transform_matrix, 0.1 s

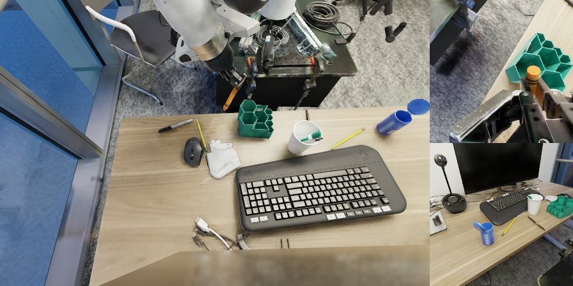R 525 -199 185, -13 45 -88, 79 59 18, 14. Camera 958 -261 651, -44 0 -90, -2 100 1
matrix: -0.599 0.790 -0.130 0.525 0.676 0.586 0.447 -0.199 0.429 0.181 -0.885 0.185; gripper: 0.014

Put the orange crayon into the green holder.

matrix: -0.388 0.895 -0.219 0.531 0.638 0.432 0.637 -0.176 0.665 0.107 -0.739 0.191; gripper: 0.000
